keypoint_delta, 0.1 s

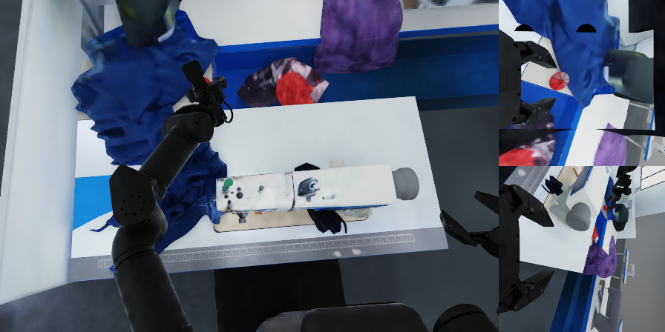R 578 792 77, -34 59 73, 90 -4 44, 108. L -143 899 474, -22 78 59, 90 -8 43, 80. Camera 948, 1 98 21, 100 -1 0

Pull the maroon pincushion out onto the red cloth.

L496512504502500501494499496
